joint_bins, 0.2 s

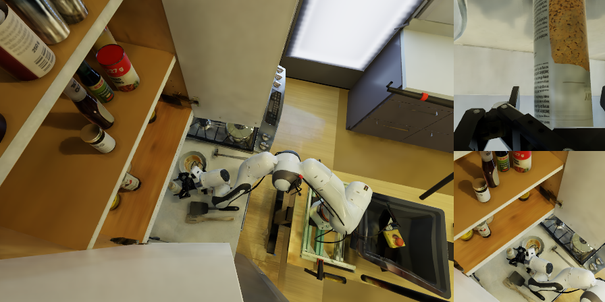R joints -23 68 32 -84 -26 201 -15, 866 82 109, 82 31 -48, -35 94 0, 85. Camera 506 251 1352, 9 -35 -93, -97 -25 0

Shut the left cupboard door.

127 107 122 107 137 124 131 245
